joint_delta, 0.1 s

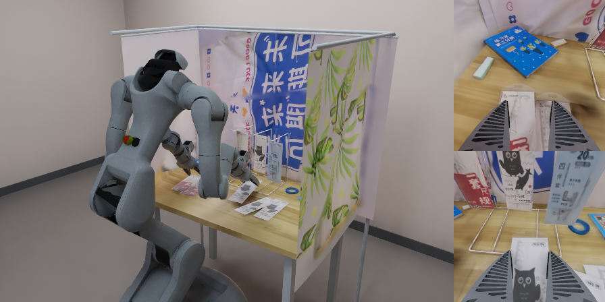R joints -62 -9 -27 -121 27 -55 -36, 505 -35 66, 73 11 -67, 15 -99 0, 69. L joints 74 0 -8 -132 -28 67 25, 445 296 38, 62 12 -78, 27 -96 6, 82. Camera -992 -1146 915, 72 61 -34, 65 -76 0

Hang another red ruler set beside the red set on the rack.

R432441451468430662512496 L500500500500500500500499
